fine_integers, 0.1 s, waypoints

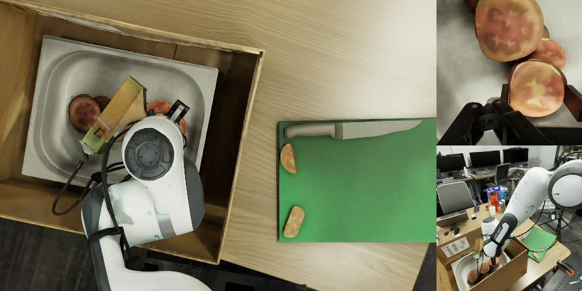R 528 239 78, -1 9 -100, 89 -46 -5, 61. Camera 670 83 1256, -13 4 -99, 15 -99 -6
52797,23878,7753,-26141,-15831,-605,6060

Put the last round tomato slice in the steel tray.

52812,23843,7796,-26225,-15629,-667,6111
